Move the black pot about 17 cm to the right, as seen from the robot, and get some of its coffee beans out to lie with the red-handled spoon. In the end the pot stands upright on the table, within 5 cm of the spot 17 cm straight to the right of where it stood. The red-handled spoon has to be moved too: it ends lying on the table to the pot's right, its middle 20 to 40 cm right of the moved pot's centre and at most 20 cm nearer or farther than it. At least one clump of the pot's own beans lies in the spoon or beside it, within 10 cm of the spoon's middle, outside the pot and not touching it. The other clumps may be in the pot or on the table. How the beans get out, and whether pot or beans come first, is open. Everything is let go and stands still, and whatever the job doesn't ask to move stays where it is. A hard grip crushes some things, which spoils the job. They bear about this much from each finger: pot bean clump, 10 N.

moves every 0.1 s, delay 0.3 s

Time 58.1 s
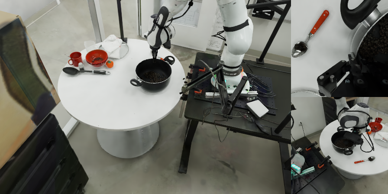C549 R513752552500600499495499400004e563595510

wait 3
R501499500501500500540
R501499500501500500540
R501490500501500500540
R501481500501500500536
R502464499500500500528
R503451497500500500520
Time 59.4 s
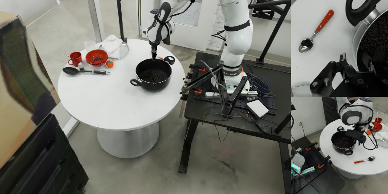C549 R512744555500600500496500400044e567591508

R509477487
R508490488
R507498489
R506501491
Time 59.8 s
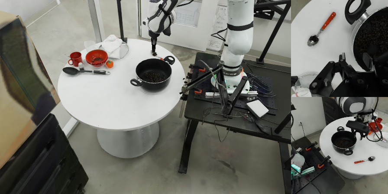C549 R511729555500600500496500400045e577583503

R505501492
R504500492
R503500493
R501499495
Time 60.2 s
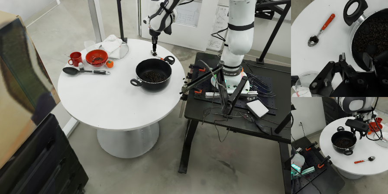C549 R513727554500600500496500400045e579582503

R501498498
hold
hold
hold
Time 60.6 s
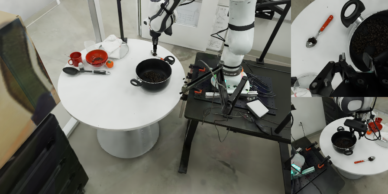C549 R513728552501600500496500400045e579582502

R499501501
R498501501
R498501501
R499501501
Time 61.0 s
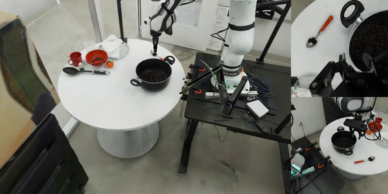C549 R514727552500600500496500400045e580581501

R499502501
hold
hold
hold
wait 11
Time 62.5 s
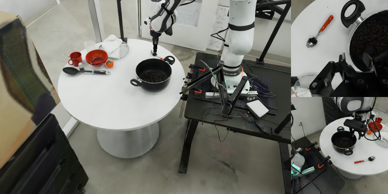C549 R514727552500600500496500400045e580581502

hold
hold
hold
hold
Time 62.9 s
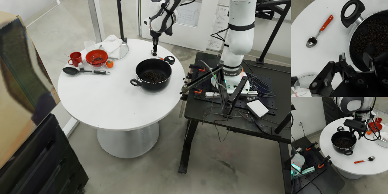C549 R514727552500600500496500400045e580581502

hold
hold
hold
hold
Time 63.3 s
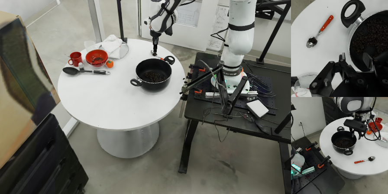C549 R514727553500600500496500400045e580581502

hold
hold
hold
hold
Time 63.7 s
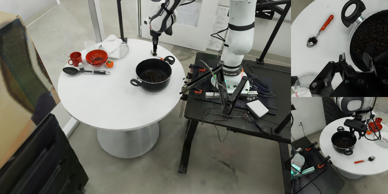C549 R513727553500600500496500400045e580581502

done
